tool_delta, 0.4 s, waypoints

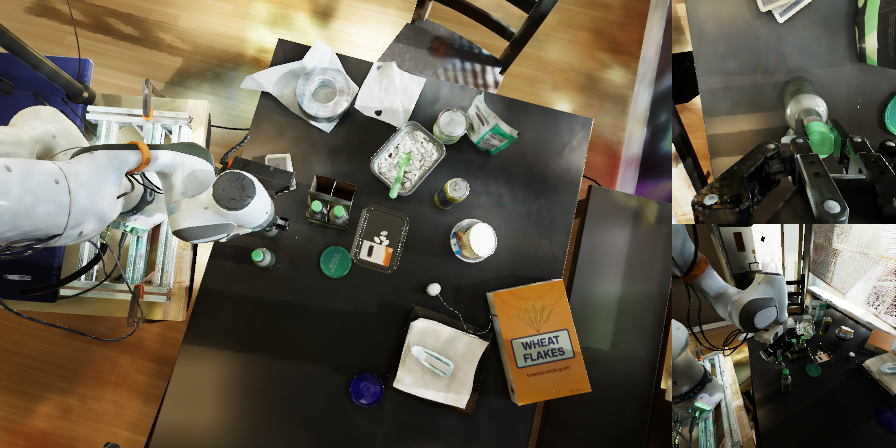R -169 1051 144, 0 100 -2, 96 -1 -27, 25. Camera 1207, 0 99 13, 100 0 0

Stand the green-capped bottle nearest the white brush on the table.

R506501499499502500521
